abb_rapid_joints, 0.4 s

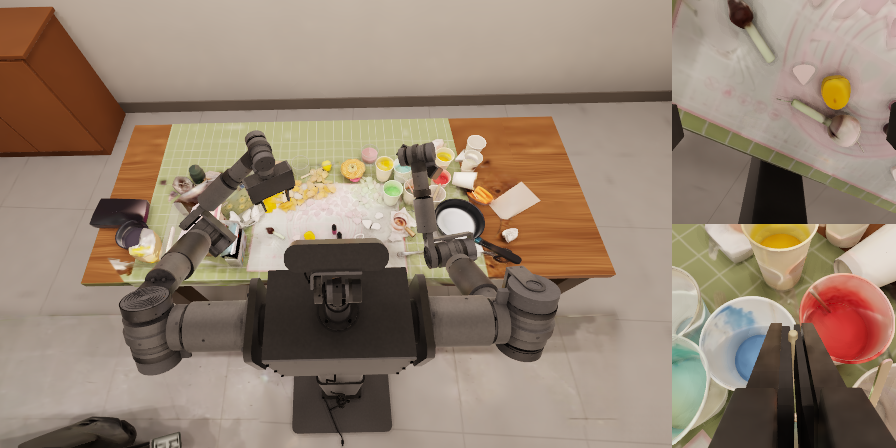R joints 145 -97 -96 -70 -32 96 43, 658 -349 177, 47 -47 -75, -71 -70 0, 1. L joints -140 -89 139 -98 -49 125 -97, 474 205 224, -5 -2 -100, 46 -89 0, 79. Camera -170 -6 1255, 48 1 -88, -2 -100 -2
T_ROB_R: MoveAbsJ [144.8,-97.0,-96.0,-69.6,-32.0,96.2,42.8], vmax, fine, tool0;
T_ROB_R: g_MoveTo 0.9;
T_ROB_L: MoveAbsJ [-139.7,-89.1,139.3,-98.2,-49.4,125.0,-96.7], vmax, fine, tool0;
T_ROB_L: g_MoveTo 79.5;

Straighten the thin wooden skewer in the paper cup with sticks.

T_ROB_R: MoveAbsJ [143.9,-96.4,-100.6,-70.0,-32.2,96.2,46.8], vmax, fine, tool0;
T_ROB_R: g_MoveTo 0.0;
T_ROB_L: g_MoveTo 79.9;
